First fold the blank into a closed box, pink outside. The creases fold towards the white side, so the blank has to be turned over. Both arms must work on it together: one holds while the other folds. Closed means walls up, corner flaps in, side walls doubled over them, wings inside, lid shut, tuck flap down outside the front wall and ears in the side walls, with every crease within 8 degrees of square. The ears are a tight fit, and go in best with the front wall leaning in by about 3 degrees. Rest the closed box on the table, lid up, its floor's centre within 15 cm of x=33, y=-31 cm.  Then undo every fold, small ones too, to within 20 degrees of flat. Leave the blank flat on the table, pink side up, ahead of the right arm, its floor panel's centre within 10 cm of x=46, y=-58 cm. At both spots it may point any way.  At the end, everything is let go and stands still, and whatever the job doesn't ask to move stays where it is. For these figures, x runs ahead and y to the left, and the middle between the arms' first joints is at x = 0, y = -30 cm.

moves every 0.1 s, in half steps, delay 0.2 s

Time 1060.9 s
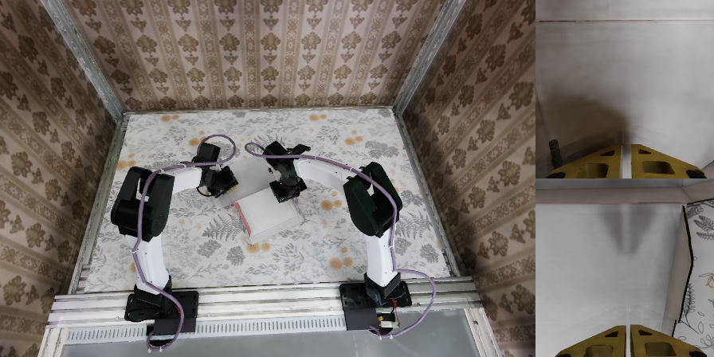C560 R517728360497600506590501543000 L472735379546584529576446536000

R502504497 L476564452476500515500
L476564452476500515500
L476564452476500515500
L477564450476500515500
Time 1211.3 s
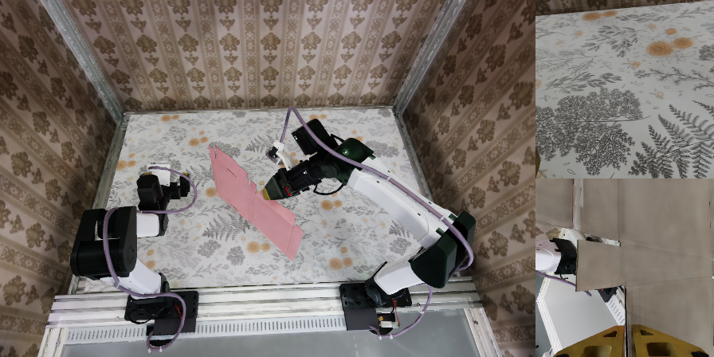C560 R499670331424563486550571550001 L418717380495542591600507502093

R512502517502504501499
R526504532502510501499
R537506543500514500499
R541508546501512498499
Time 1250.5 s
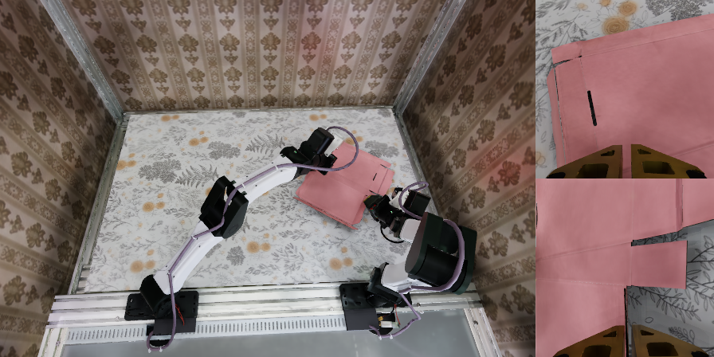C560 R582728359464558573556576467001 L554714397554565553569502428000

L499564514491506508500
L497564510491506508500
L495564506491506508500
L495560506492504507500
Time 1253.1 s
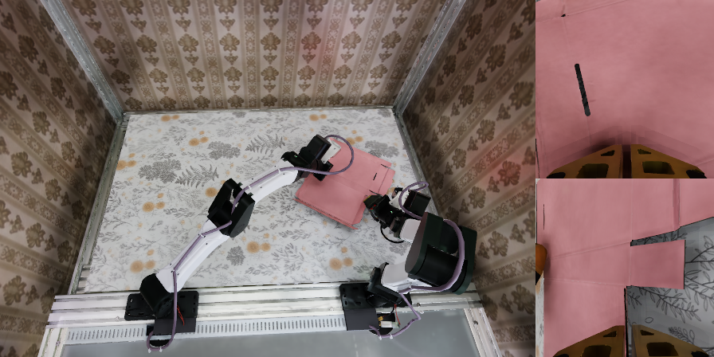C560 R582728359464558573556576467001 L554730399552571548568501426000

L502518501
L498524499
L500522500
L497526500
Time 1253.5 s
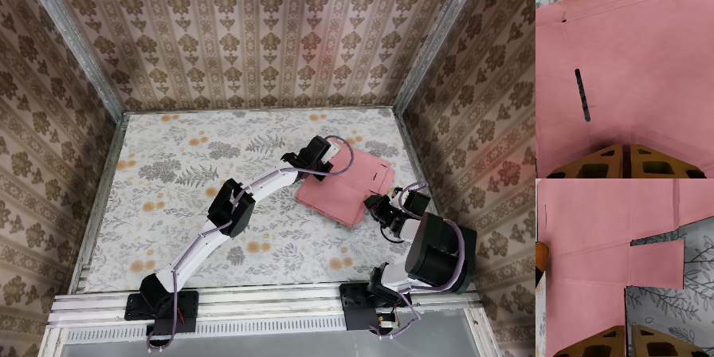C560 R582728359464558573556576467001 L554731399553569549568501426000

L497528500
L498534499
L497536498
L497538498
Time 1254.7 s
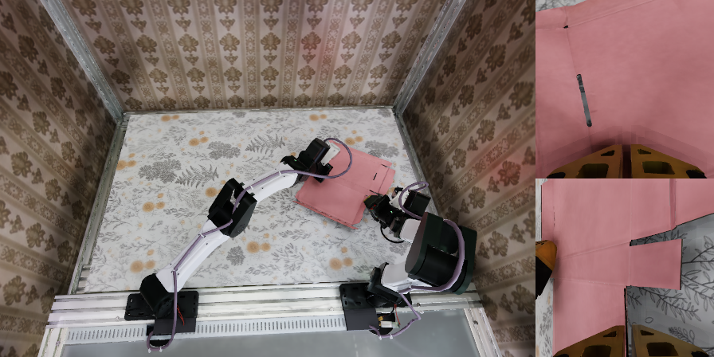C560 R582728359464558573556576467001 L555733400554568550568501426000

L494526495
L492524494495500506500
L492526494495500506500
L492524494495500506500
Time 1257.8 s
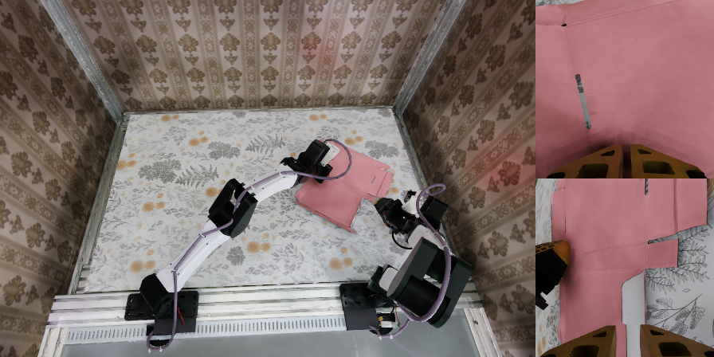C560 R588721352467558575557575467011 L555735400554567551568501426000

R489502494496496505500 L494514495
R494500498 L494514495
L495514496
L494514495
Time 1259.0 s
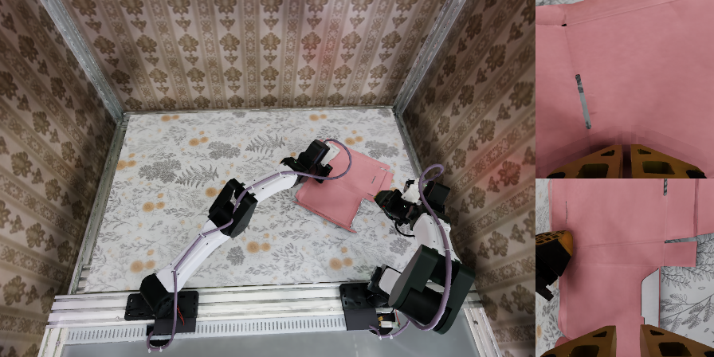C560 R586713354469570564568564463011 L555735400554567551568501426000

R504514468445502463500 L495514496
R502520474446502462500 L495514496
R501524476446504462500 L494514495
R502526477449506461500 L495514496
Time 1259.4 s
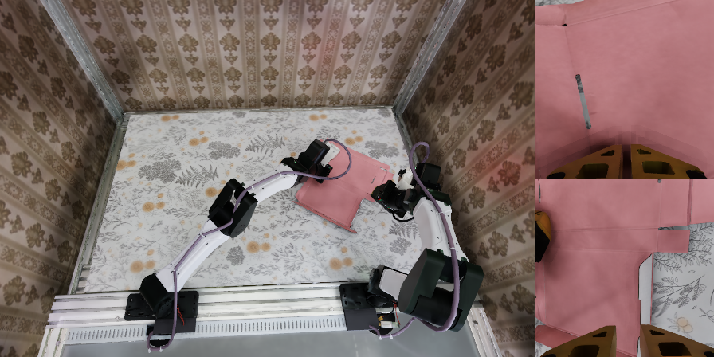C560 R584710353477584550578547458011 L555735400554567551568501426000

R508524479454510465500 L494514495
R514522478460512467500 L494514495
R514520481464512468500 L494514495
R512518481465510466500 L494514495
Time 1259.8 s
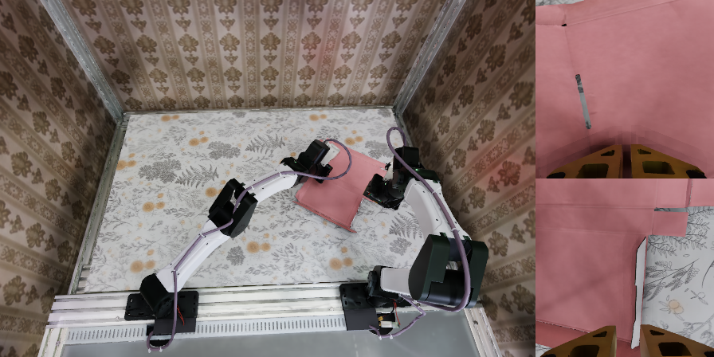C560 R580711353487594531586527456011 L555735400554567551568501426000

R509516484465508466500 L494514495
R515514484473510472495 L494514495
R521514478480512480495 L494514495
R525512477485512484500 L494514495
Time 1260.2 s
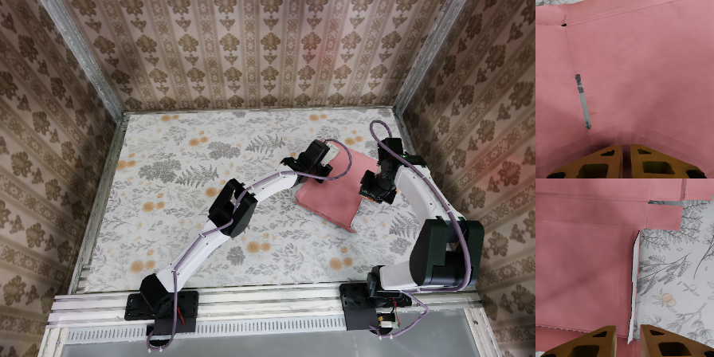C560 R578711355498598518589510456007 L555735400554567551568501426000

R522512481488512486500 L494514495
R519510484490510487500 L494514495
R518510486491510488500 L494514495
R516510489493508490496 L495514494
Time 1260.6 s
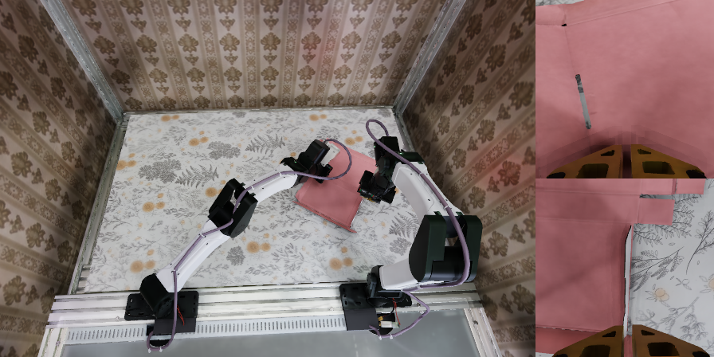C560 R579712353500599516588507454002 L555735400554567551568501426000

R510506493496506492500 L494514495
R506504495496502495500 L494514495
R502502497 L494514495
L494514495
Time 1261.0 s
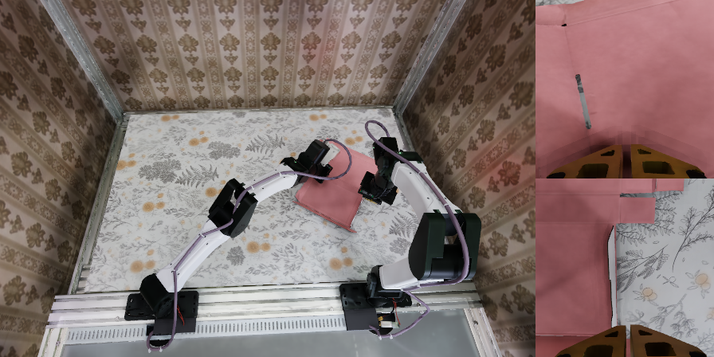C560 R581712352506599513587502450000 L555735400554567551568501426000

L494514495
L494514495
L494514495
L494514495
L494514495
L494514495
L494514495
L494514495
L495500494
L494486495
L494472495
L494458495
L495446496
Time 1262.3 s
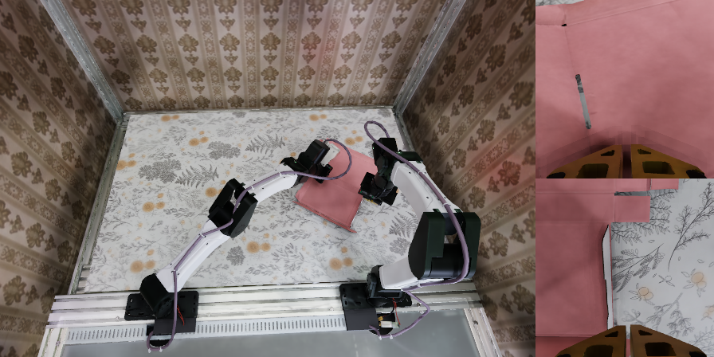C560 R581713352506599512587500450000 L555734400554567550568501426000

L498432499
L488434513501498498500
L481432528505496494500
L475432539507494490500
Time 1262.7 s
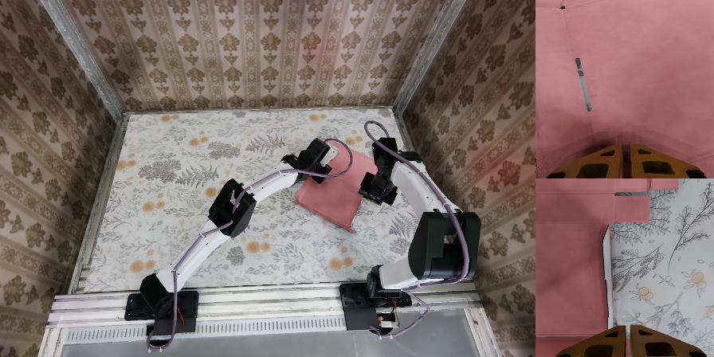C560 R581713352506599512587501450000 L553735398550573546567501426000

L464432551509490492500
L454430558509488492500
L442430567510484493500
L447442560512484494500
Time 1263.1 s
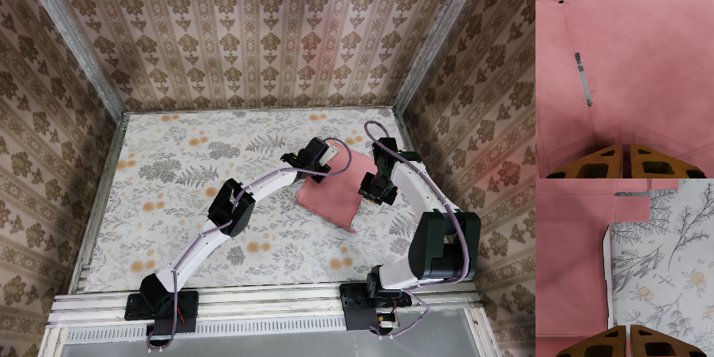C560 R581713352506599512587501450000 L552735399551573545567499426000

L456452552512486494500
L467464543514488495500
L471474541512488497500
L471480541511488498500
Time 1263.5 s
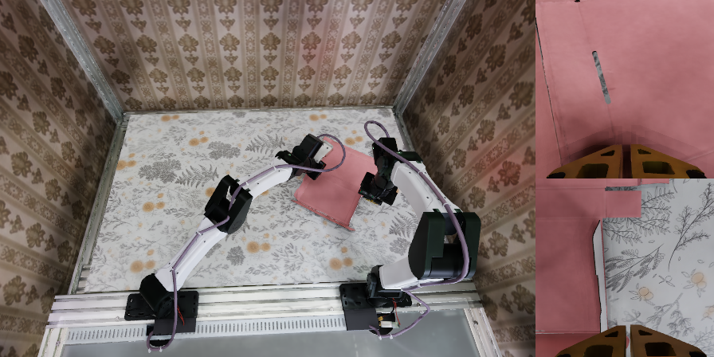C560 R581713352506599512587501450000 L549735401552572546568498427000

L470484540511488498500
L471490538510488500500
L469496537508488499500
L466502535506488502500
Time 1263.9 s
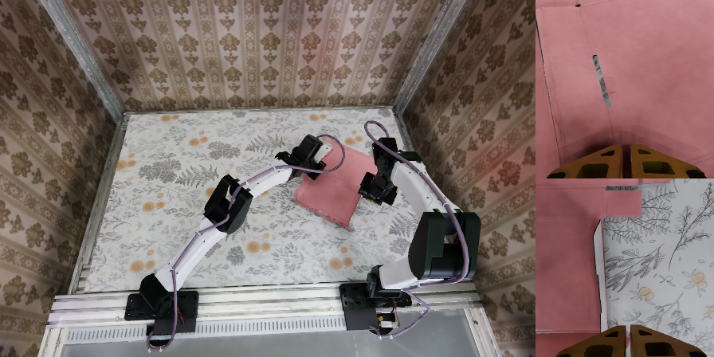C560 R581713352506599512587501450000 L550735402553571547568498427000

L466508535506488502500
L463508532505488504500
L463514532505488504500
L463520529504488505500
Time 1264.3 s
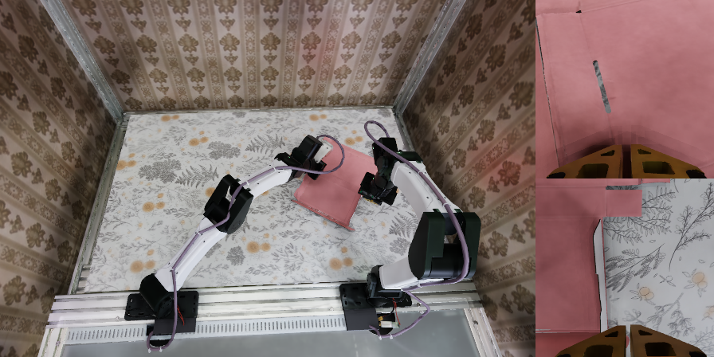C560 R581713352506599512587501450000 L550735403554569549568498427000

L461520528502488507500
L461520525501488508500
L461520525500488507500
L461520525500488507500
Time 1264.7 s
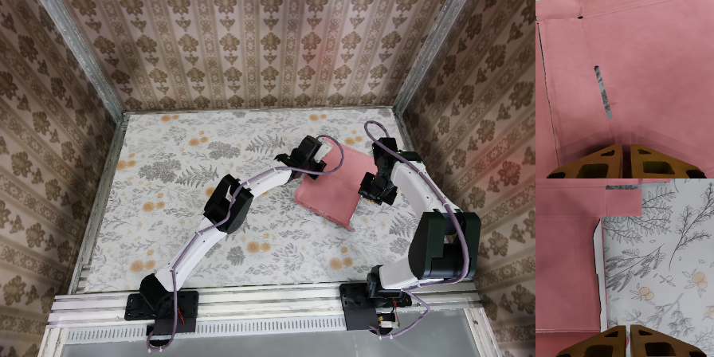C560 R581713352506599512587501450000 L550735403555567549568498427000

L461520525500488507500
L461520525500488507500
L461520525500488507500
L461520525500488507500
L461520525500488507500
R476514505502500514500 L461520525500488507500
R454526511503498525500 L461518525500488507500
R439534514505498534500 L461520525500488507500
R439542514503500535500 L461518525500488507500
R444542511503502532500 L461520525500488507500
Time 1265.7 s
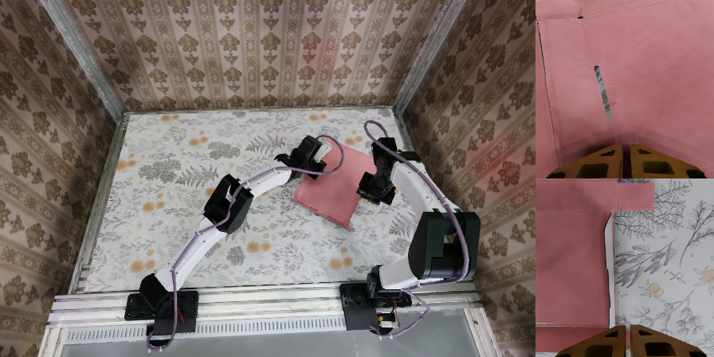C560 R577714353498599513587508452000 L550735403555567549568498427000

R461532508502504524500 L461518525500488507500
R466526509503504522500 L461520525500488507500
R471524508503506520500 L461520525501488508500
R474526505501506518500 L461520525500488507500
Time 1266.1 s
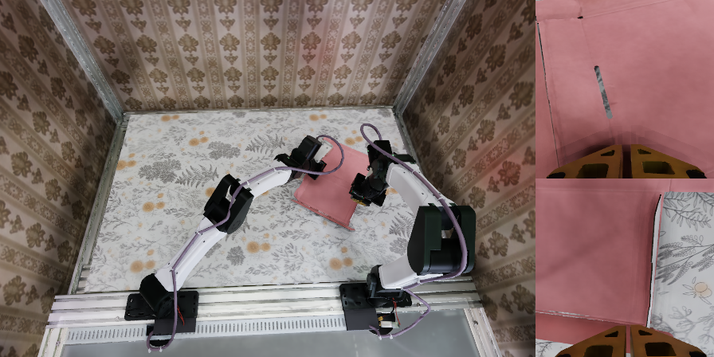C560 R570717354486598513587519454000 L550735403555567549568498427000

R475526503501506516500 L461520525500488507500
R476524502501504516500 L461520525500488507500
R476524502499504514500 L461520525500488507500
R476524502499504514500 L461518525500488507500
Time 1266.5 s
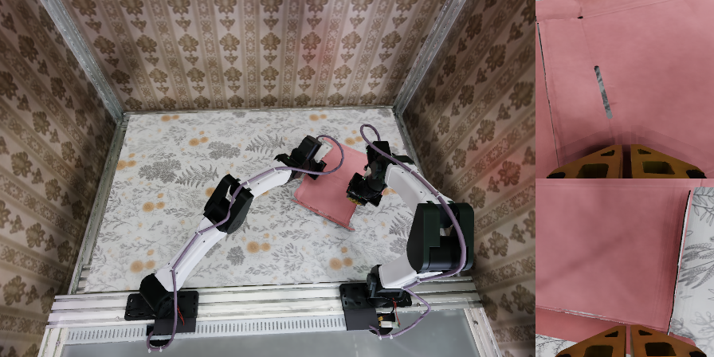C560 R567719355479597514585525454000 L550735403555567549568498427000

R480524500500506513500 L461520525500488507500
R486520499500506510500 L461518525500488507500
R491518498500506507500 L461520525500488507500
R494514498499506504500 L461520525500488507500
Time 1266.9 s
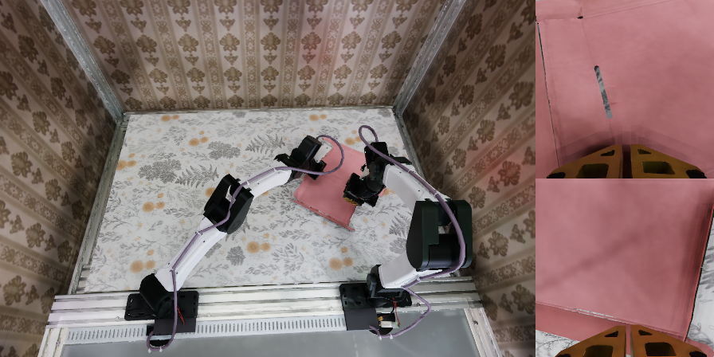C560 R565720355475596514584529454000 L550735403555567549568498427000

R494514498499506504500 L461520525500488507500
R495514496499506504500 L461520525500488507500
R497512498 L461520525500488507500
R498508499 L459520524500488507500
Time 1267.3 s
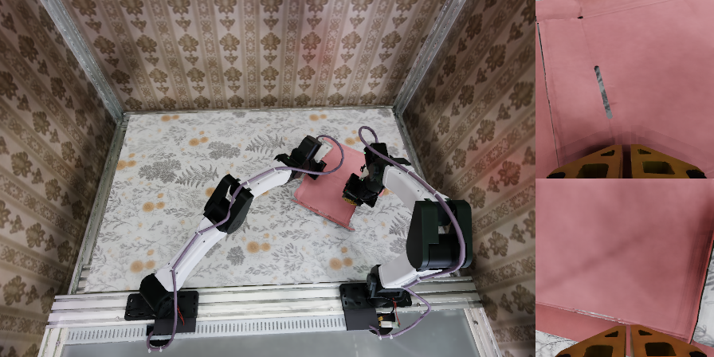C560 R564721356474595515583530454000 L550735403555567549568498427000

L461520525500488507500
L459520524500488507500
L459520524498488509500
L459520524498488509500
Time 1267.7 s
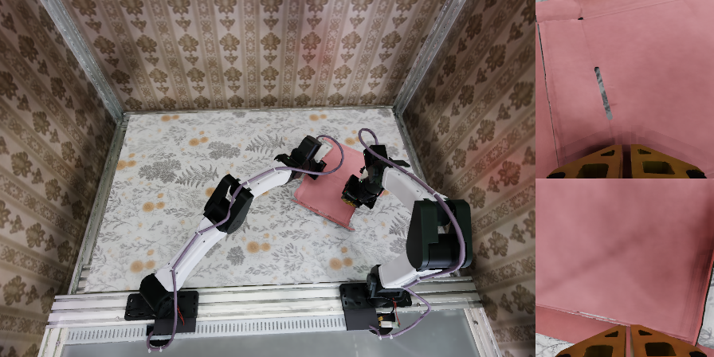C560 R564722355473595515582531452000 L551735403555567550568498427000

L459520524498488509500
R503512500 L459518524500488507500
R506526499 L461518525500488507500
R506534502 L459518524498488509500
R506536505 L459520524498488509500
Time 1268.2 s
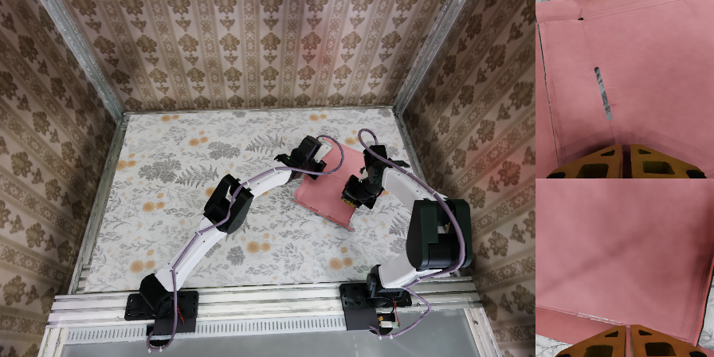C560 R564723355473595515582531452000 L551735404555567550568498427000

R506534509 L459518524498488509500
R507532510 L461516525500488507500
R507520510 L461516525500488507500
R506508512 L459518524500488507500
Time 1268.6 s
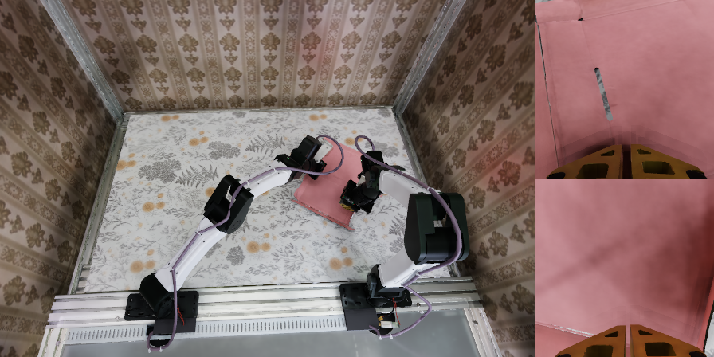C560 R564730354473595513582530452000 L551735404555567550568498427000

R517498508504498498500 L459518524498488509500
R526498499501498496500 L459520524498488509500
R533498490498498493500 L459518524498488509500
R535498484497496490500 L459518524498488509500
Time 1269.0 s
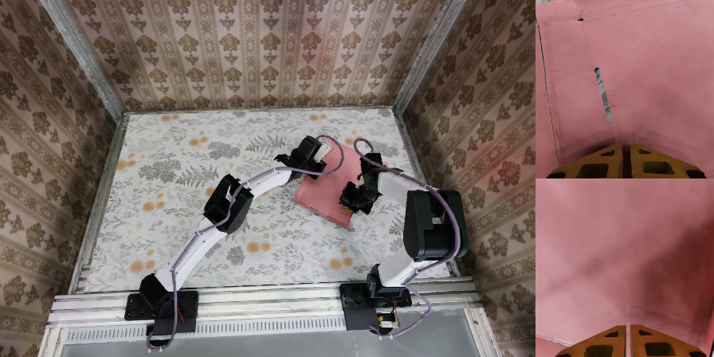C560 R565731355473595514582531451000 L551735404555567550568498427000

R537498481496496489500 L459516524498488509500
R541498476495496486500 L459516524498488509500
R542496471490496483500 L459518524498488509500
R543496470490496477500 L459518524498488509500
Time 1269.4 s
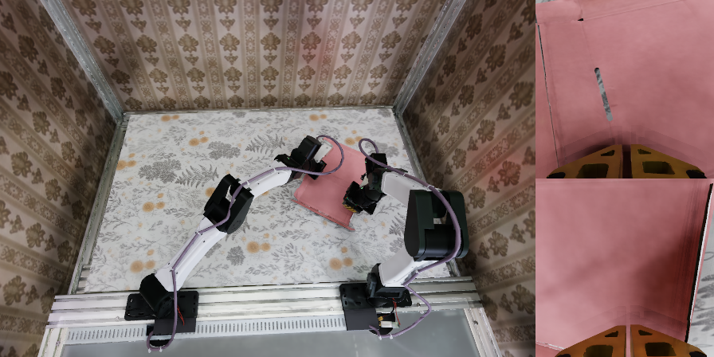C560 R568731355473595514582530451000 L551735404555567550568498427000

R544496468487496475500 L459516524498488509500
R545494471486496472500 L459518524498488509500
R545490474486496472500 L459518524498488509500
R545488477486496472500 L459516524498488509500
